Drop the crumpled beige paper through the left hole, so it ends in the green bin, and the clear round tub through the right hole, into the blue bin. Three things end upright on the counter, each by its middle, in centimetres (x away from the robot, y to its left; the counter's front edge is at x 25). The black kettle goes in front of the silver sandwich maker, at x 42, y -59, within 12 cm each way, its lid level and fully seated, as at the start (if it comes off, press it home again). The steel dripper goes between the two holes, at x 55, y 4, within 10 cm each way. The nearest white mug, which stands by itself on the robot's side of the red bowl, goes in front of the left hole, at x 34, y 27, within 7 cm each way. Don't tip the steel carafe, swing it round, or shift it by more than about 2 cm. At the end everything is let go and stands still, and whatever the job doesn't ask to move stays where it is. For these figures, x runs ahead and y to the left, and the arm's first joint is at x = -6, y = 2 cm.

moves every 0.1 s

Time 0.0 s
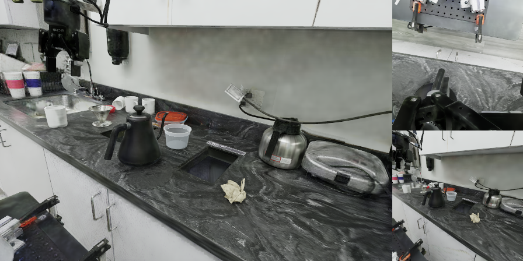C521 R415521382493599485408500540088e381449278

R512508505503502498462
R524515510505505496462
R532521513507507495465
R539524514508508494476
R541526515509509494486
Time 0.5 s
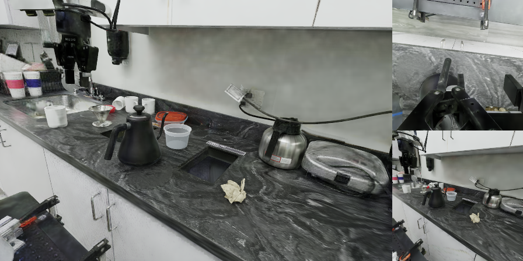C521 R423527386497600493410501545051e380448280

R540524515508509494500
R540524515509509494500
R539523515509509494500
R537522514508509494500
R528516509506507496500
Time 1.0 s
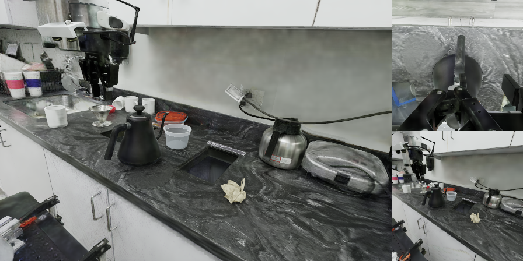C521 R436536392503600503415501553049e380446284

R524514508505506496500
R522511508505505496500
R521510507505505496500
R519509506504505497500
R517508505503504497500
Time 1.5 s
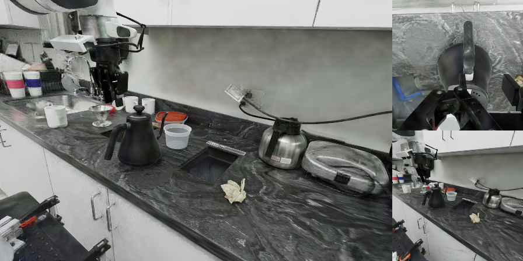C521 R442540395506599509418500557049e381445287

R515507504503504498500
R514506504503504498500
R514505503503503498500
R514505503503503498500
R512504502502503498500
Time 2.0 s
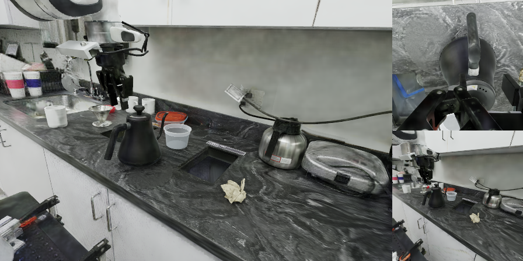C521 R445542396508599511419499559049e381444289

R510503501501502498500
R507502501
R506501500
R506500500
R505500500
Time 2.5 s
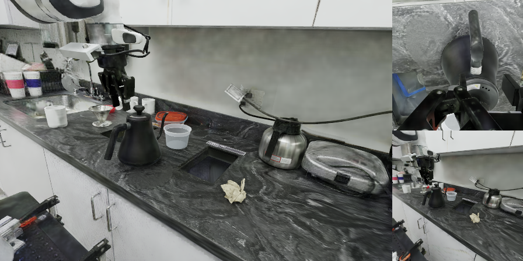C521 R447542396509599512420500559049e382444289

R504500500
R503500500
hold
hold
hold
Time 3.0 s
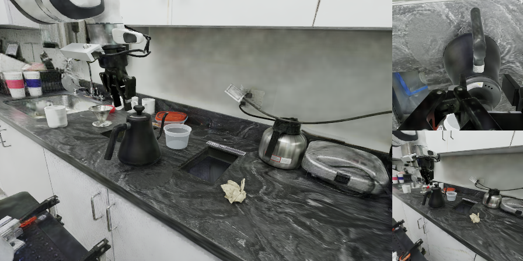C521 R447542396510599512420500560049e382444290

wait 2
R500515502
R501529503500498500500
R501537504
R501538504
R501533504
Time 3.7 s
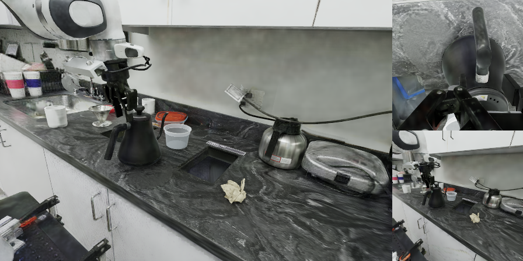C521 R448552397510599512420500560049e385442294

R501527505
R501522505
R501517504
R500514503
R500511503
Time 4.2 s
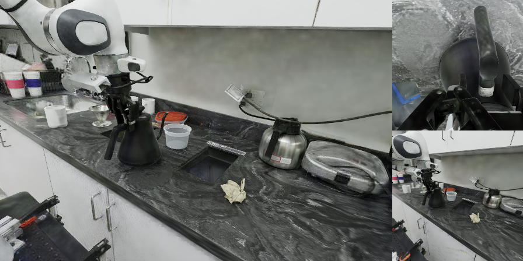C521 R449560398509599512420500560049e389440300

R500510502
R500510502
R500510502
R500508502
R500505501
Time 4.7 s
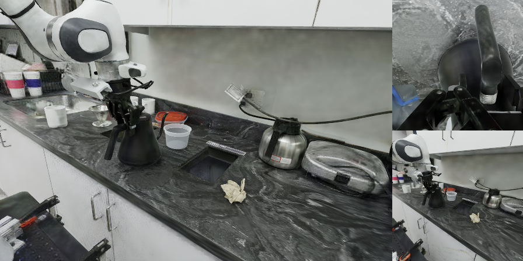C521 R449563399509599512420500560049e391440303

R499502501
hold
hold
hold
R499499501500498500460
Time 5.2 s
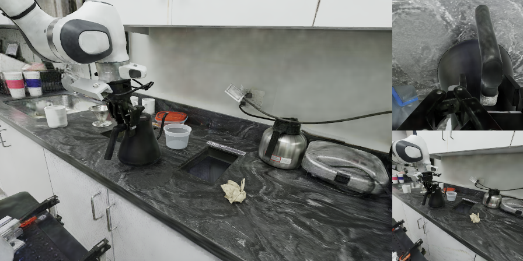C521 R449564399509599512420500559048e391440303

R499499501500498500460
R499499501500498500460
R499500500500499500464
R499500500500499500474
R500500500500500500481
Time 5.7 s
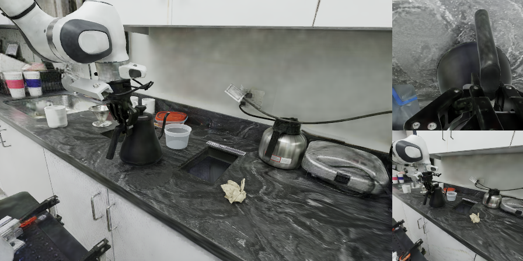C521 R449564399509599512419500558019e391440303

R500500500500500500481
R500500500500500500481
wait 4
R500484500
R500468500
R500468500
R501469502
R502474503
R502480503
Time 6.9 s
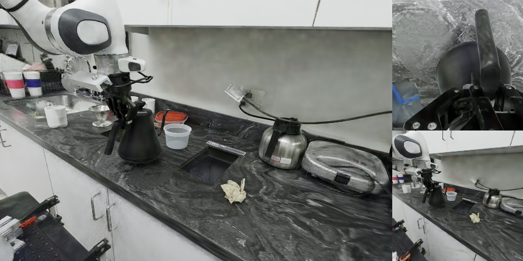C521 R449559398509599511419501558019e389440300

R502484503
R501490503
R501496502
hold
R500503500
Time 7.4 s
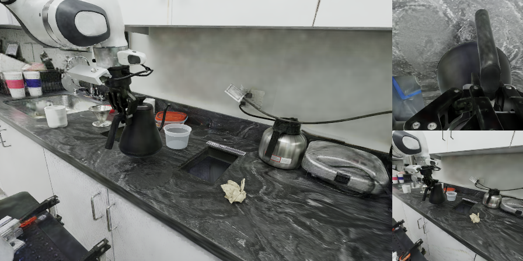C521 R449555399510599512419501558019e387441298

R500503500
R501503500
R501503500
R501503500
R501502500
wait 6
R513498494501503500490
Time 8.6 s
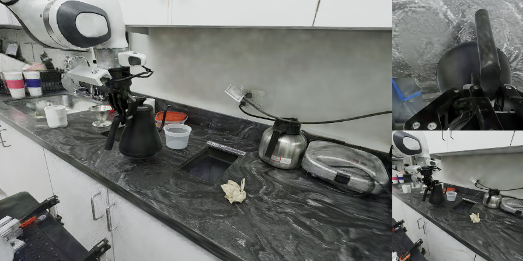C521 R449556398509599512419500559019e388441298

R526496486501506500490
R537494479501508499490
R533494481500507499490
R534493480500507499490
R535492479499508498490
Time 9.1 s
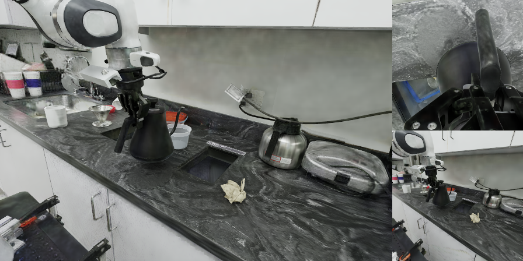C521 R460554392509599513425498566019e388441298

R539492475498509498490
R533493479498507499490
R533494478498507499490
R534494477497507500490
R538494475497508500490
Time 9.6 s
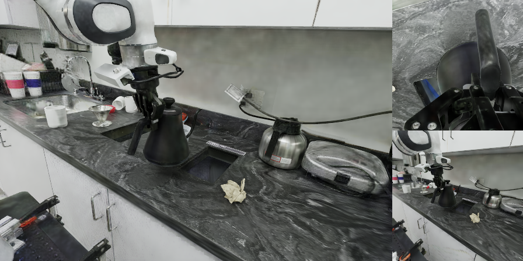C521 R473552385511599513433498574019e388440299

R532495479497507500490
R534495478497507500490
R535495478497508500490
R539495475497508500490
R533496479497507500490
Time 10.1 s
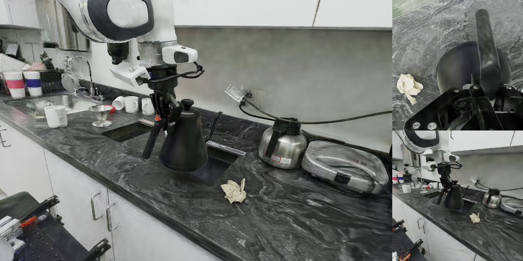C521 R486550376513599512441498581019e391440302

R534496478497507500490
R535495478497507500490
R539494476497508500490
R532495480497507500490
R534496480496507500490
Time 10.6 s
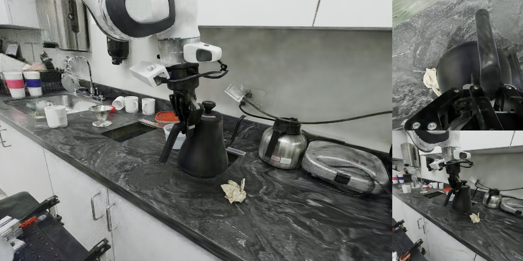C521 R499548368514598511450498587019e395439305

R535497480496507501490
R540497478497509501490
R534498482497507501490
R536499481497508501490
R536500482497508501490
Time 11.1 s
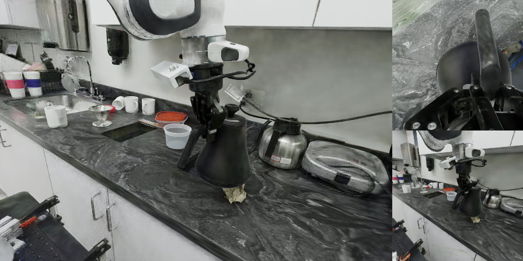C521 R512547361515598508459499591019e402439309

R540500481497509501490
R533501485498508501490
R535502485498508501490
R537502486498509502490
R541502485499510502490
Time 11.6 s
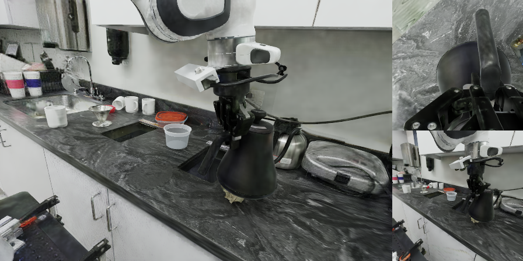C521 R526547353516598506468500595019e410439313

R534502488499509502490
R536504488499509502490
R537505488499509502490
R542506487499510502490
R535505490499509502490
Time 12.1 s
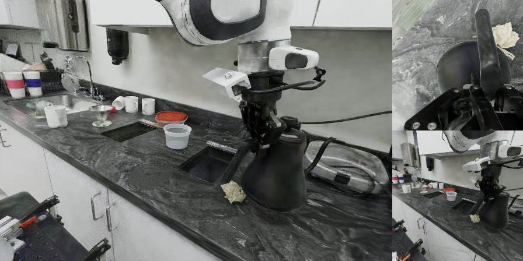C521 R540547347517598504479500598019e419442318

R537507490499509502490
R539508490499510502490
R543508488499511502490
R536507491499509502490
R538509491499510502490
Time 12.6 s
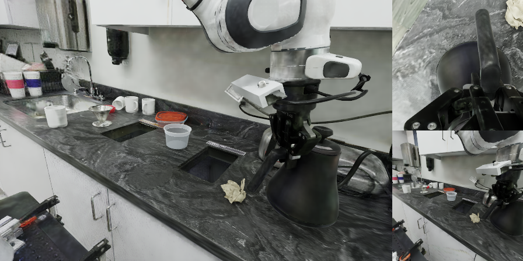C521 R553549341517598502488500599019e430446323

R539510491499510502490
R544511490499511502490
R537510492499510502490
R539512492499510502490
R539513493499511502490
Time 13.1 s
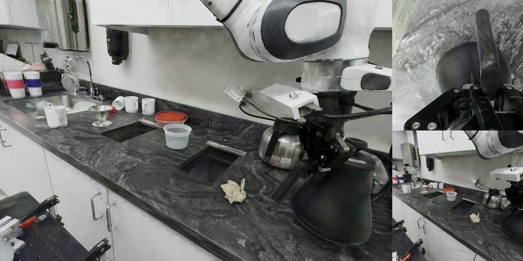C521 R567552336517599500498500600019e441452327

R539513493499511502490
R532511495499509502490
R525515497499508502490
R518517499500506502490
R514518500500506502490
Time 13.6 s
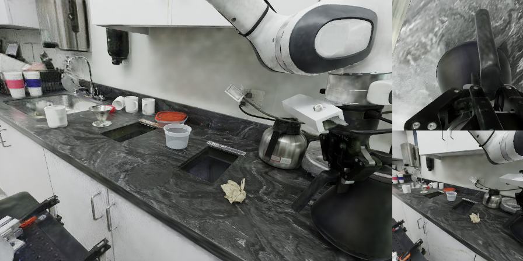C521 R577556333517599499506500600019e450459329

R510517501500505502490
R508513501500504502490
R505512503500504501490
R502511503500503501490
R501512504500503501490
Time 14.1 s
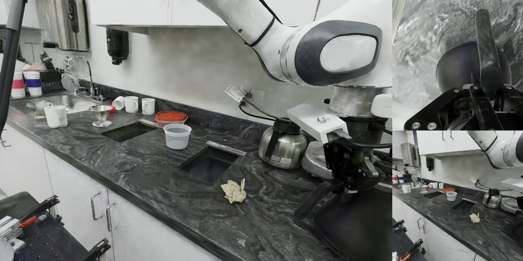C521 R579561332516599498507501600019e453462330

R500512504500503501490
R501512504
R501510504
R502507504
R502505504
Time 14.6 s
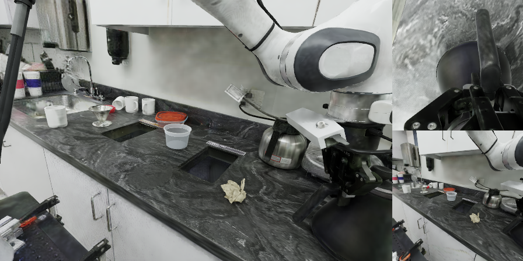C521 R579563332515599498507501600019e454463330

R502505504
R502505504
R502505504
R501504504
R501504503
R500504502
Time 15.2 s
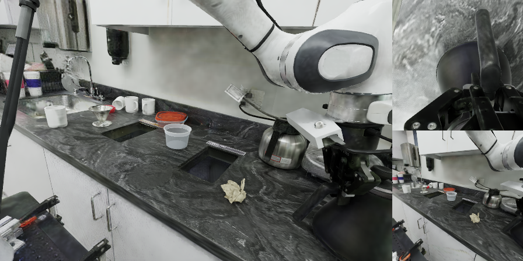C521 R580563333516599498510500600019e455463330

R499504501
R499503500
R498503499
R498503499
R498503499
R498503499
R498503499
R498503499
R498503499
R498503499500500501540
R498502499500500501540
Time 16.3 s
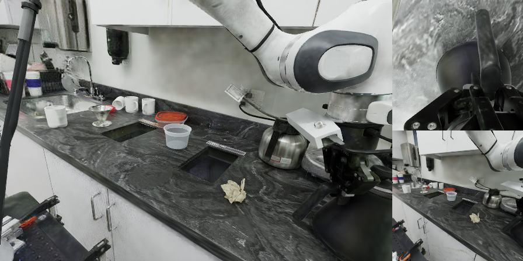C521 R580563334516599498510500599024e455463330

R498501499500500501540
R498498499500500500540
R495476500500500500540
R491454501500500500539
R484449506500494501530
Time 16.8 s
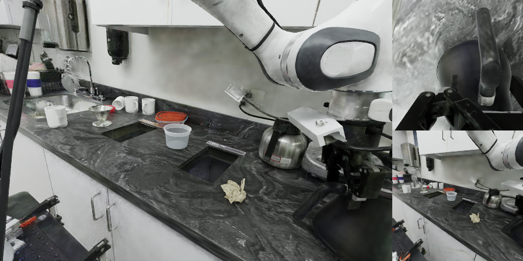C521 R580560333516599498509501600072e454463330

R476451510500488502520
R468464515499481503511
R463479519499476503500
R459490520499473504500
R457495520499471504500
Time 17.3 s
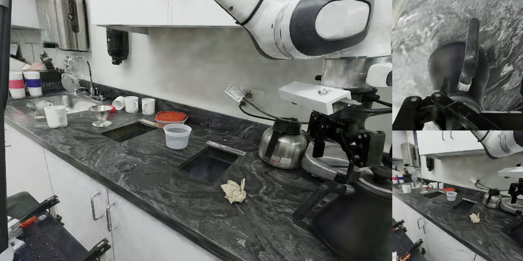C521 R574551339515599500486502599088e448457328

R458496518499471504500
R459496517499471503500
R459496517499471503500
R460497516499471503500
R461499516499471502500
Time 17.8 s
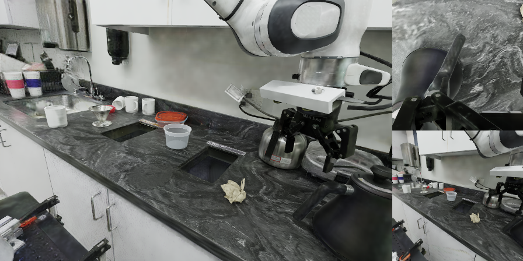C521 R564552346511599502453503588088e443453327

R462501516499471502500
R463503515499471502500
R465504515499470502500
R467505514500470501500
R468506513501471500500
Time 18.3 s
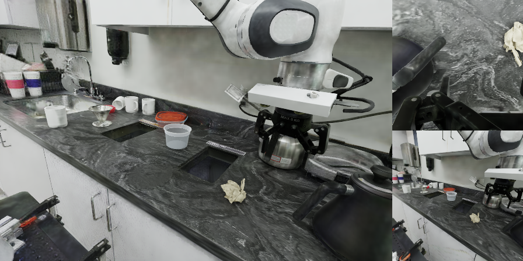C521 R555555353506600503425503566088e439451327

R470508512501471500500
R470509512502471500500
R471510512502471500500
R472511512503471500500
R472513512503472500500
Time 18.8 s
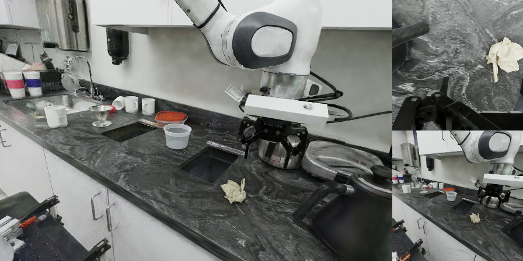C521 R547561358503600504406501535088e437450327

R473514512504472500500
R475514511504473500500
R477512510504476500500
R480510508504480500500
R483508506504484499500
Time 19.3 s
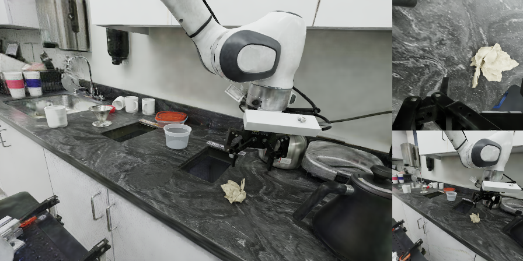C521 R540568362500600505400500505088e437450327

R486506505504487499500
R488505504504489499500
R489504504503490500500
R489504504503491500500
R490504504503491500500
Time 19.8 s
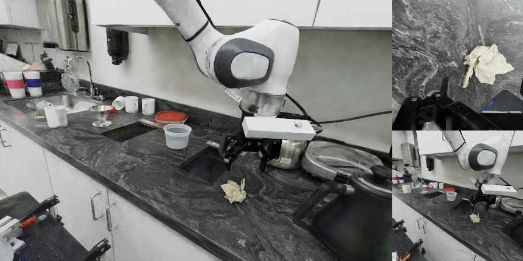C521 R538571363499600506400499492088e437450327

R492503504503493500500
R494502503503495499500
R496500502503497499500
R496500501503499499500
R496499501503499500500
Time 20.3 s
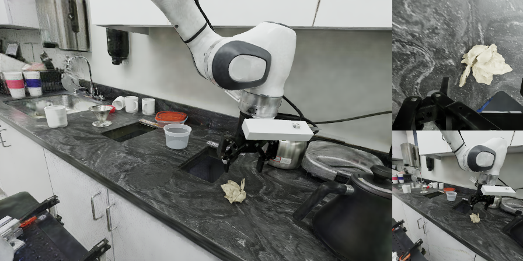C521 R537572364499600506401499487088e437450327

R496499501503499500500
R497498500
R497498500
R497497500
R497497500
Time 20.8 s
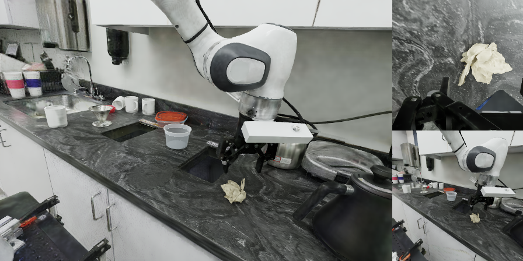C521 R536572364498600508401500486088e437450327

R498496499
R498497499
hold
hold
hold
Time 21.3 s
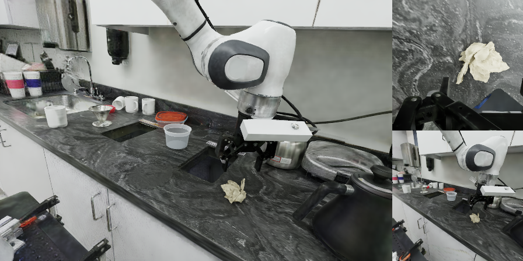C521 R535571364499600509401500486088e436449327

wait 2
R500504500500508500500
R498507499500515500500
R497509498500521500500
R496511498499524500500
R495513499499524500500
